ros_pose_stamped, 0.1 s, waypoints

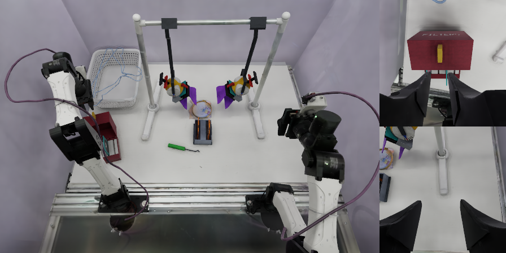R 224 -312 296, 91 1 -42, 1 -100 0, 57. L 346 450 207, 25 9 -96, 28 -96 -2, 28. Camera -177 35 956, 50 0 -87, 0 -100 0
right_pose: {position: {x: 0.2236, y: -0.3124, z: 0.2960}, orientation: {x: -0.842, y: -0.006, z: -0.539, w: 0.004}}
right_gripper: {position: 0.0571}
left_pose: {position: {x: 0.3461, y: 0.4499, z: 0.2067}, orientation: {x: -0.981, y: -0.137, z: -0.132, w: 0.027}}
left_gripper: {position: 0.0278}

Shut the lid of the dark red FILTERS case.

right_gripper: {position: 0.0562}
left_pose: {position: {x: 0.3382, y: 0.4488, z: 0.2019}, orientation: {x: -0.982, y: -0.138, z: -0.124, w: 0.019}}
left_gripper: {position: 0.0280}
